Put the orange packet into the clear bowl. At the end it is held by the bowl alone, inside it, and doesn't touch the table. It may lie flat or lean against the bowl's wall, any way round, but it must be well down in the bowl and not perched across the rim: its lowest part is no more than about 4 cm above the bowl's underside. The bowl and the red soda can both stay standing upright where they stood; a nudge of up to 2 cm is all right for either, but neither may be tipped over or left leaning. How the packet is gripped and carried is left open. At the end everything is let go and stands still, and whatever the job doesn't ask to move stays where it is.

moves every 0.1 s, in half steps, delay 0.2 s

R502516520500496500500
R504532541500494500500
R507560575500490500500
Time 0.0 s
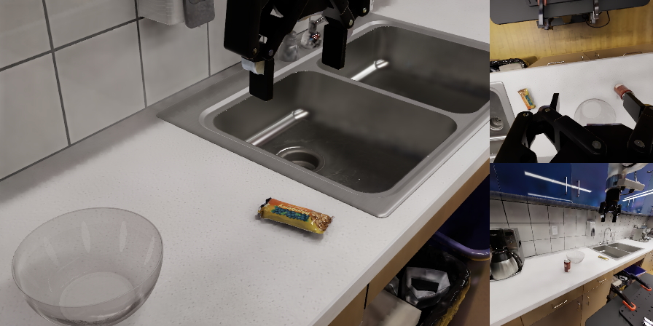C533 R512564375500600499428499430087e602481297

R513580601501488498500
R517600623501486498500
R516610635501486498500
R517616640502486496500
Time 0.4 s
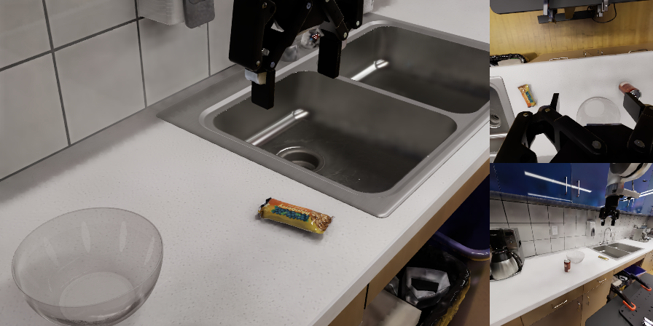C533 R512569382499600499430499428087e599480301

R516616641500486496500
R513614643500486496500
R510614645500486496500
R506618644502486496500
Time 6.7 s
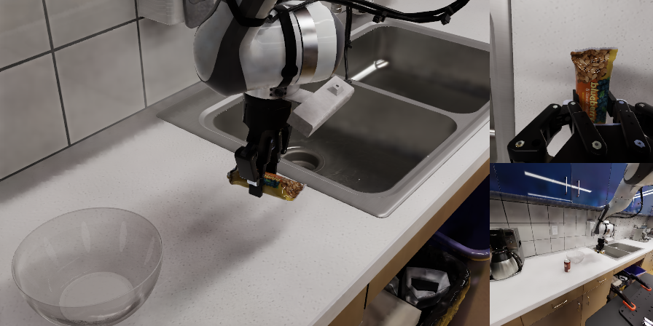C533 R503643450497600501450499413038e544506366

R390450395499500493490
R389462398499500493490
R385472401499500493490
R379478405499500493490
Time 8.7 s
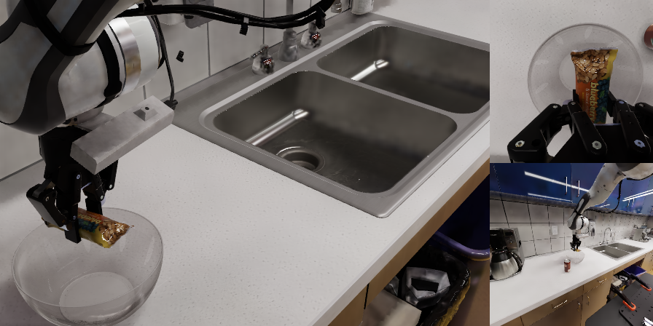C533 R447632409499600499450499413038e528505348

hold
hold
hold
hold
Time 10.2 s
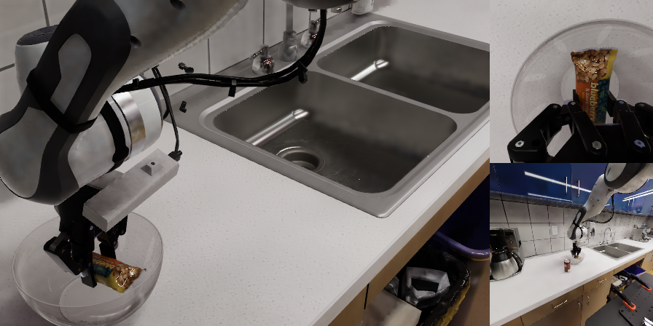C533 R450655410504600501450502413038e520516351

R481518503498502510490
R482504501498502510526
R485500500496502509526
R487500499497502507526
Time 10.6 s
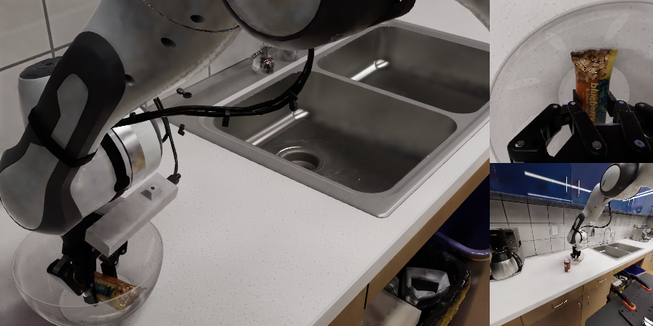C533 R449662411504600501451503413038e517522353

R490500498497502507519
R491502496497502507510
R493502497497502507500
R497502497
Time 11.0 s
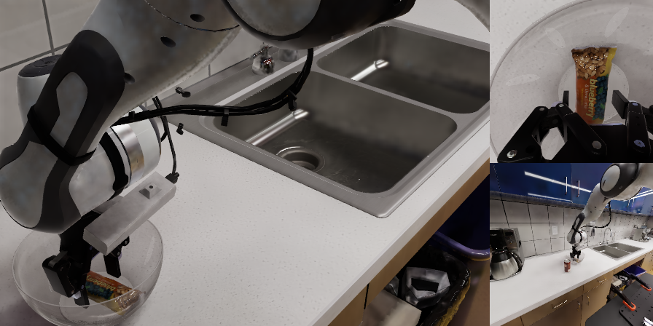C533 R448662411503600501451503413063e517522353

hold
R502502496
R504502495
R504500495
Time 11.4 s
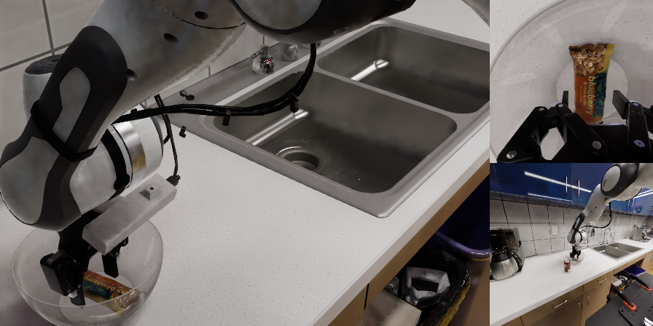C533 R447662411500600500449500414064e518522354

R503500497
R503498497
hold
hold
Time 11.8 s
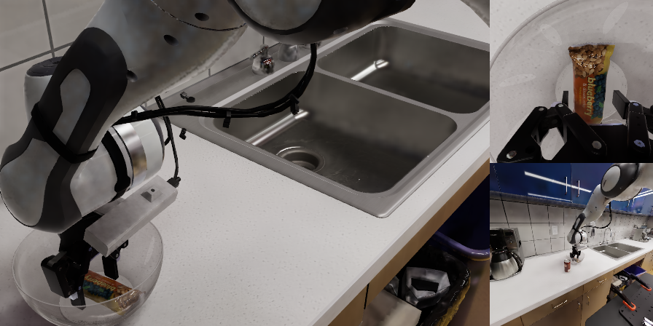C533 R447662411500600500450500413064e518522354

R503496499
R503496499
R501496498
R501496498
R500496500
R500496500
R501496498
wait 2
R503476499
R502454501
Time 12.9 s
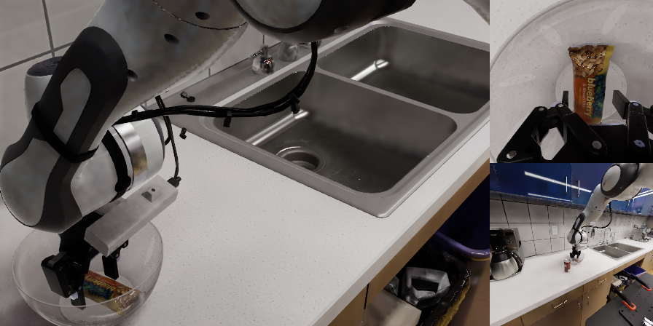C533 R447662410500600500450500413064e518522354

R502412501501500498507
R506376501499500497507
R510352498500500496514
R514340497500500496508
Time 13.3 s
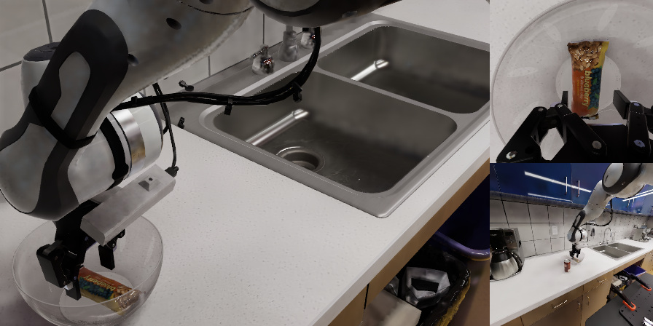C533 R445655411498600500450500413068e520518353

R519358495501500494515
R521382496501500494508
R522430499501500494507
R521470502503500493500
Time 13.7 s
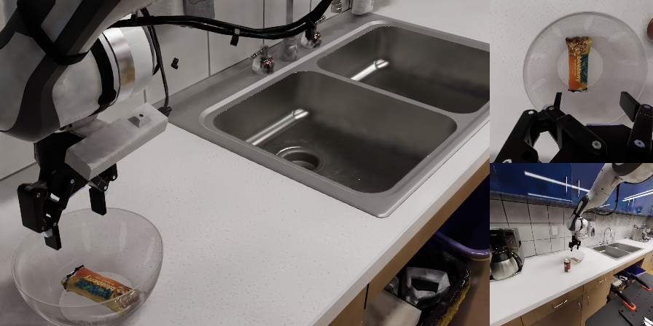C533 R444635410497600499450498413080e526507349

R519498506503500493500
R516510509503500493500
R512508512503500493500
R509506515505500493500
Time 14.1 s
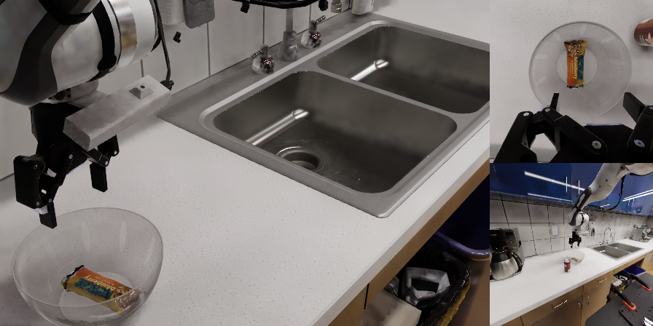C533 R446625409497600498450497413087e530502347

R505504513504500495500
R501504507
R498504504
R497504503
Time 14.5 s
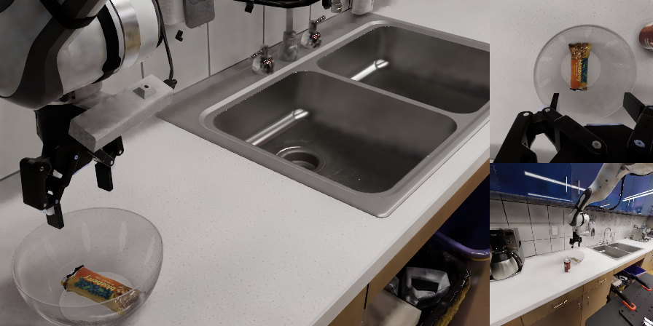C533 R447626410499600500451499413087e530502347

R495502502
R494502504
R494500504
R496500505
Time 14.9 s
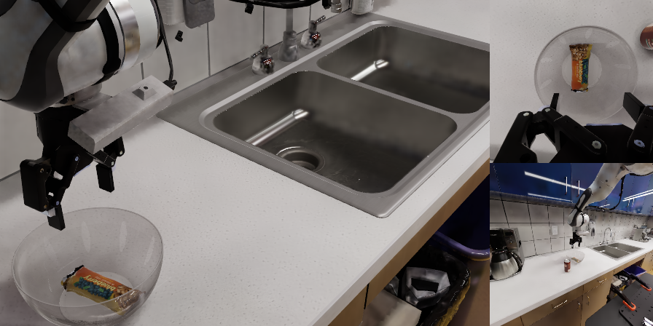C533 R448626410500600500450500413087e530502347

R497500503
hold
hold
hold
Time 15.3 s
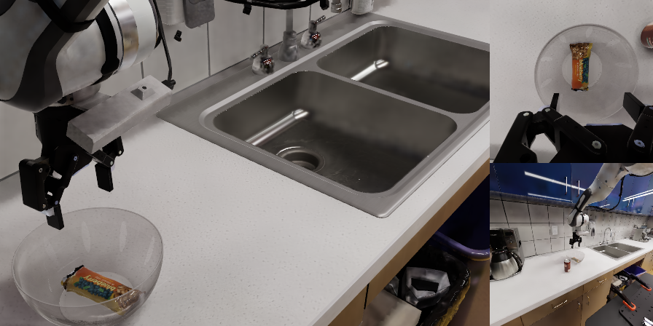C533 R447626410500600500450500413087e529502347

hold
hold
hold
hold
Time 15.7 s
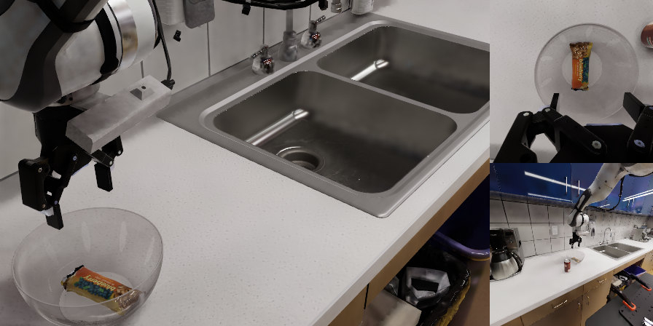C533 R447626410500600500450500413087e529502347

hold
hold
hold
hold
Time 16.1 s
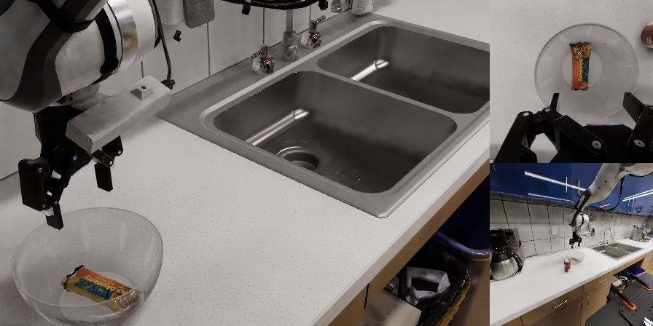C533 R447626410500600500450500413087e529502347

hold
hold
hold
hold
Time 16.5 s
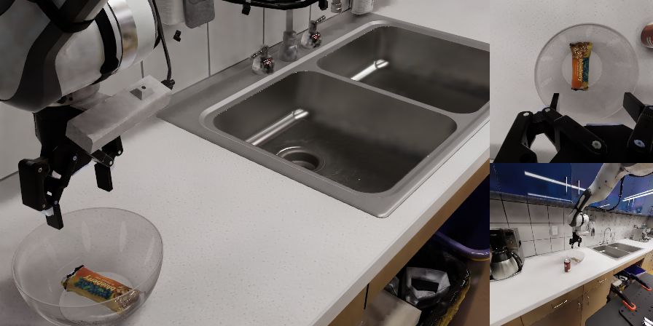C533 R447626410500600500450500413087e529502347

done
